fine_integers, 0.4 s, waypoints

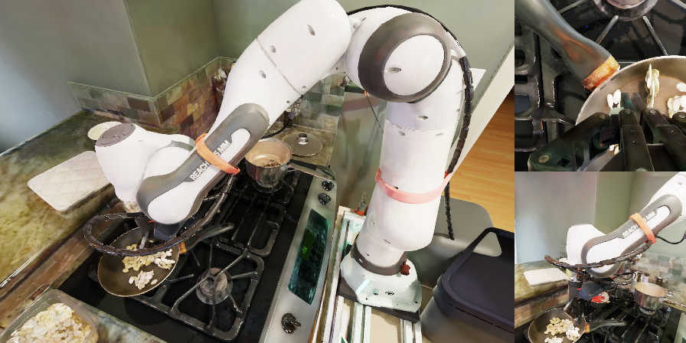R 515 217 118, -3 -2 -100, -2 100 -2, 6. Camera 156 477 699, 28 -70 -66, -93 -37 0
51508,21686,11834,367,-31140,254,618

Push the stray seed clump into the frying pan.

51162,21721,12307,16,-31417,-79,290
